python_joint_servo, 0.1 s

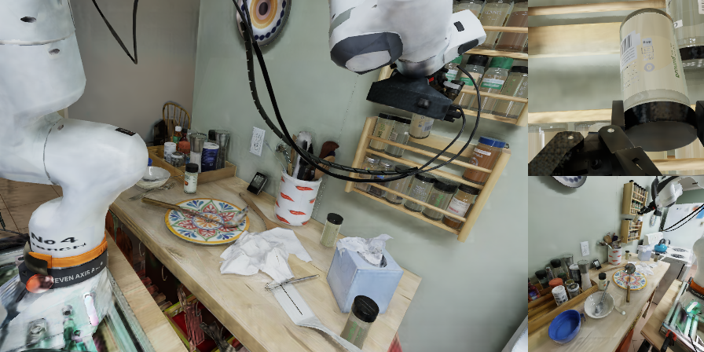R joints 53 -23 -75 -114 33 162 -60, 642 -313 491, 89 5 -45, -3 100 4, 50. Camera -86 -517 503, 69 62 -37, 71 -68 18
arm.servo_j([0.930, -0.409, -1.300, -1.988, 0.584, 2.833, -1.055])
arm.gripper.move(0.050)

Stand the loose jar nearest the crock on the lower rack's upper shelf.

arm.servo_j([1.091, -0.416, -1.441, -1.935, 0.586, 2.829, -1.109])
arm.gripper.move(0.022)
